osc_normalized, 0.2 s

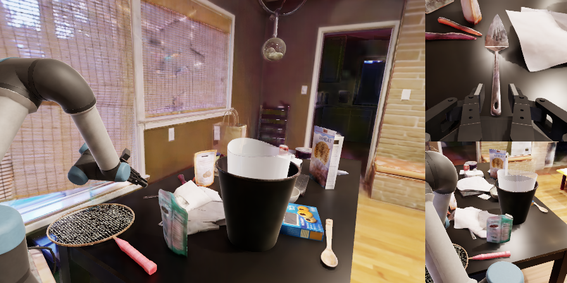R 537 363 78, 69 -34 -64, -45 -89 0, 32. Camera 8 -598 523, 70 68 -22, 71 -71 3

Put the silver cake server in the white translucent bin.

[0.004, -0.003, -0.011, 0.000, 0.000, 0.000, 0.24]
